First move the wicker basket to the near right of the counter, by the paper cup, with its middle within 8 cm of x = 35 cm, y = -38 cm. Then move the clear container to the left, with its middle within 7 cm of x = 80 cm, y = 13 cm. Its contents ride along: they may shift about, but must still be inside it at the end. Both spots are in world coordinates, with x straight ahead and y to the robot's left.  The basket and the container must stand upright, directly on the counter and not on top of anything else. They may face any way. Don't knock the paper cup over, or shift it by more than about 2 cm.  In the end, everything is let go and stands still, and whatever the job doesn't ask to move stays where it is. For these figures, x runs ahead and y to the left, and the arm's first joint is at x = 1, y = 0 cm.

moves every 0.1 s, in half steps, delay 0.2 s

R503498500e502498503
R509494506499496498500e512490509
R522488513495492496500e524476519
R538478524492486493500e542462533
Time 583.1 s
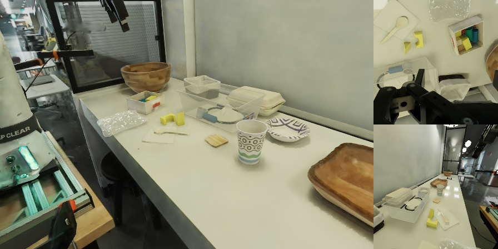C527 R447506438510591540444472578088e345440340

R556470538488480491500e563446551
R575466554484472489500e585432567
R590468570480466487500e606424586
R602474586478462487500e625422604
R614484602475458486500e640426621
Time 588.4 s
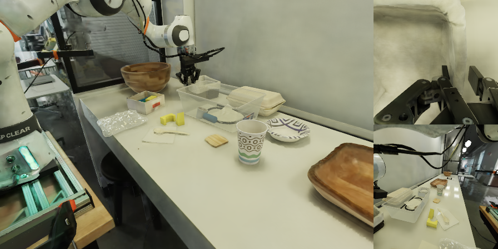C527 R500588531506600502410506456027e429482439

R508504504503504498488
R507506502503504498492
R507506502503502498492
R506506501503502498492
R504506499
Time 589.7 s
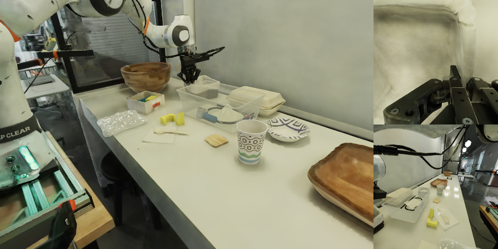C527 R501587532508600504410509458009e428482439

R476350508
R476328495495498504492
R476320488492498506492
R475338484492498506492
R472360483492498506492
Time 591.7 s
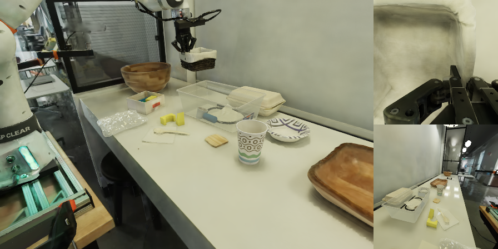C527 R497549535508600503410508458009e423468436

R503506500
R503506500
R503504500
R504502502
R502502503
R502502503
R502502503
R501500504
R501500504
R501500504
R501500504
R508498497e502496496
R524496479e508488487
R551492447e514474472
R578486407503498500492e521456452
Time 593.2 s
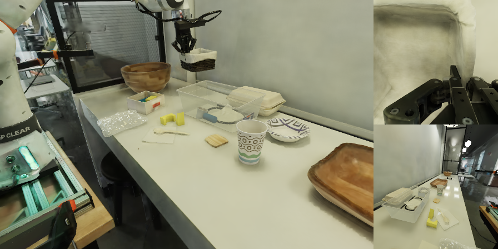C527 R497550535507600502410508458009e424468435

R599480364e526434431
R608472320502498503492e523412410
R605466280e516396391
R595464245501498504492e504384375
R550472309e491404404
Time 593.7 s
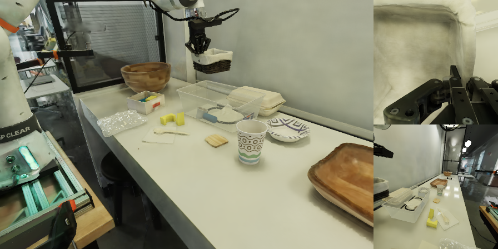C527 R513549520508600503410509457009e429465429

R532474292e478400397
R514478270502496503492e463396390
R506480224504496505492e448390374
R494482280e452410399
R478482260e436408393
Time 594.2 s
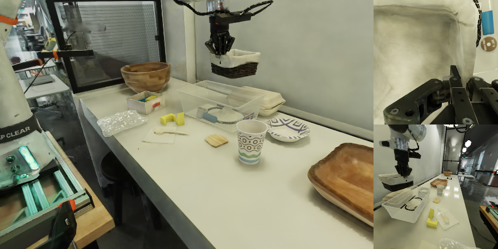C527 R534545474507600502411507455009e432450409

R454486247e417410395
R429492221e398406389
R430492288e410426415
R410492285505502496492e394428422
R390496295506500495492e381434431
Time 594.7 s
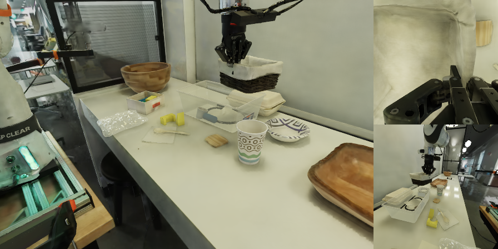C527 R536544425504600502411505454009e425437391

R367504285506500495492e369438435
R349508281504502495492e360442442
R339510301504502495492e356450457
R339510338502502493492e361460474
R351508377504502492492e370468487
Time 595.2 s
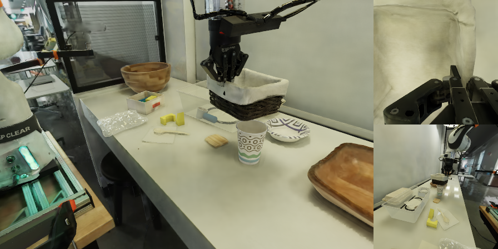C527 R520547383504600503411505454009e411428378

R369506408504502492492e386476495
R394502434502502493492e406484500
R426498461502502493492e428490504
R454494482502504493492e448492504
R475490496502504493492
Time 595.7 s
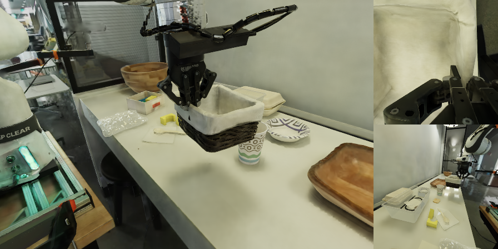C527 R497550360505600503411506454009e395423374

R486490501504504495492
R490490500504502495492
R491490502504502495492
R492490499504504495492
R492492499
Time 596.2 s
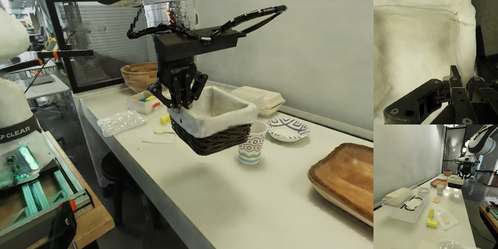C527 R494551358505600503412506454009e391423374

R492492499
R494496499
hold
hold
R504502502
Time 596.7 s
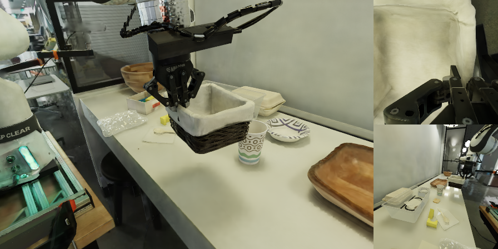C527 R493549358508600504411509456009e388422375

R504502502
R504502502
R504502502
R504502502
R504502502
R503502500
R504502499
R504502499
R504502499
R504518499
R504532499
R503558500
